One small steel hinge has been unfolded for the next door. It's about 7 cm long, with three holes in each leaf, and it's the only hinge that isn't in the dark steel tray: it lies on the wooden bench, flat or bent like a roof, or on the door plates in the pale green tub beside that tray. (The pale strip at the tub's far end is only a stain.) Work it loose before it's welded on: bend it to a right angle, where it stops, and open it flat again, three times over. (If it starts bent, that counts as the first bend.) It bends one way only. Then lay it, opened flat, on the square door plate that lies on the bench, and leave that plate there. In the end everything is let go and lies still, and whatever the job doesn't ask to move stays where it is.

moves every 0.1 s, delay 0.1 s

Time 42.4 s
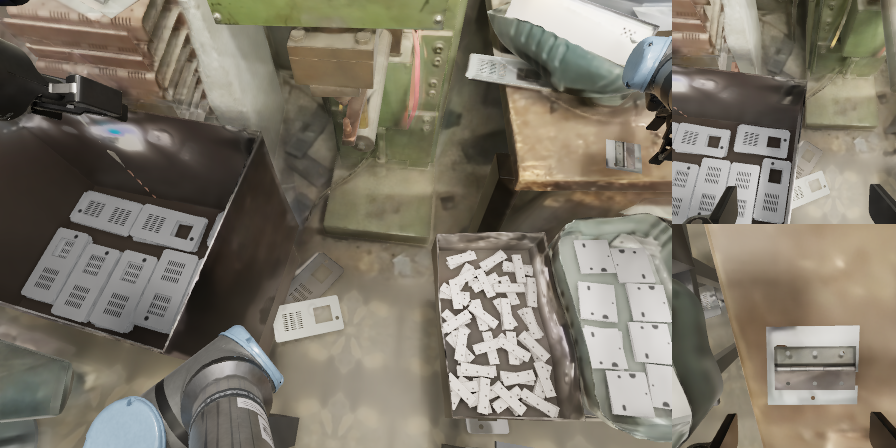C563 R648678379500600500528500596087 L413586337505588548599501489087

hold
hold
hold
hold
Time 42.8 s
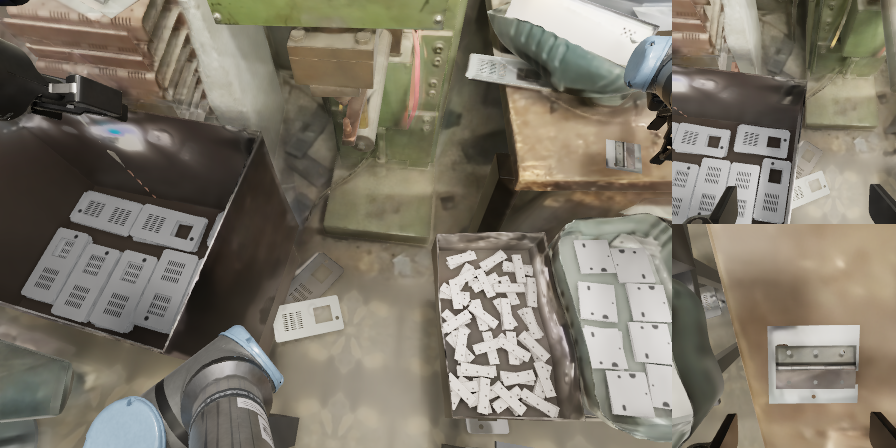C563 R648677379500600500528500596087 L413586337505588548599501489087

hold
hold
hold
hold
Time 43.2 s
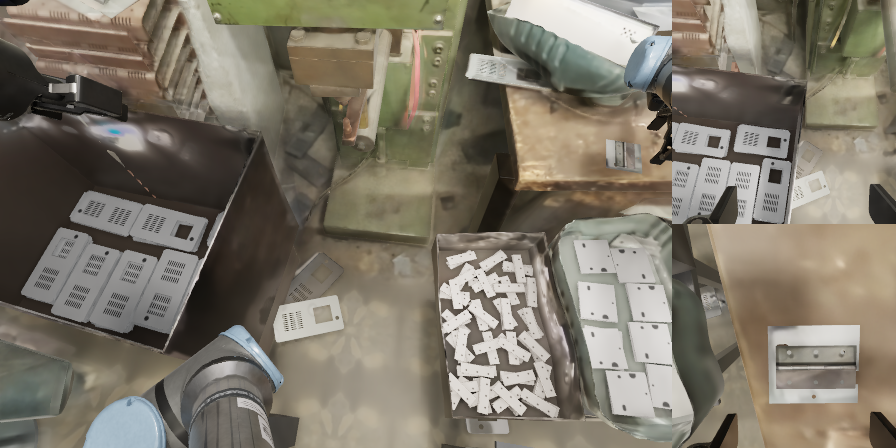C563 R648677379500600500528500596087 L413586337505588548599501489087

hold
hold
hold
hold
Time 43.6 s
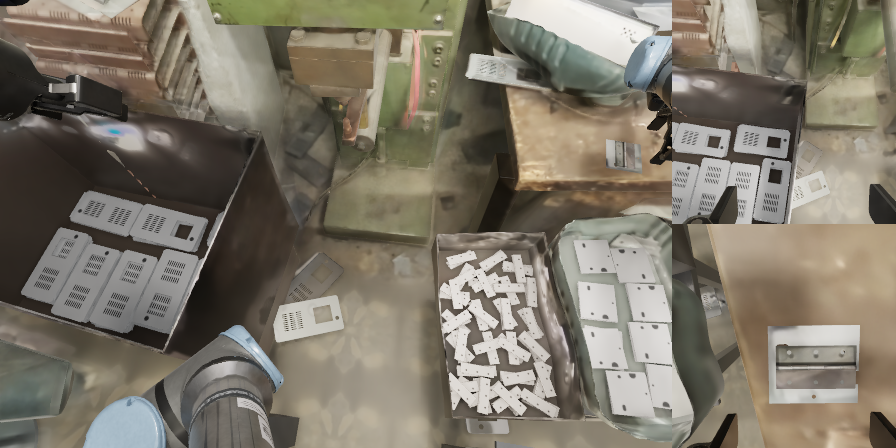C563 R648677379500600500528500596087 L413586337505588548599501489087

done
